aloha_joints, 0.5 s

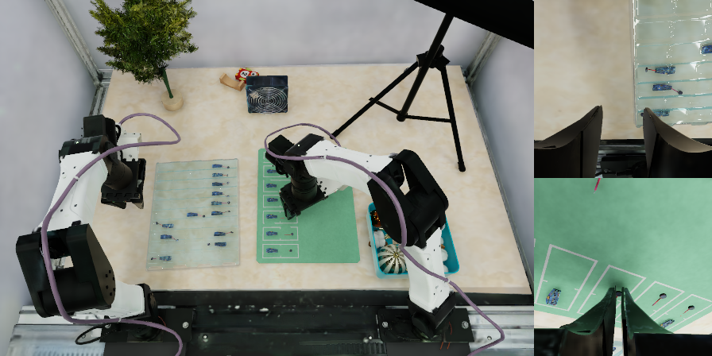R joints 43 119 85 -58 4 105, 265 -23 21, 1 -6 -100, -88 -48 2, 5. L joints 11 82 63 -56 3 10, 258 352 112, 24 -1 -97, -1 -100 1, 40. Camera -155 16 959, 49 2 -87, 0 -100 -2
[0.184, 1.435, 1.091, -0.974, 0.052, 0.182, 0.46, 0.758, 2.072, 1.491, -1.017, 0.075, 1.827, 0.06]

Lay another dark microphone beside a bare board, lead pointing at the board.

[0.184, 1.435, 1.091, -0.974, 0.052, 0.182, 0.45, 0.737, 2.064, 1.467, -0.995, 0.077, 1.814, 0.00]
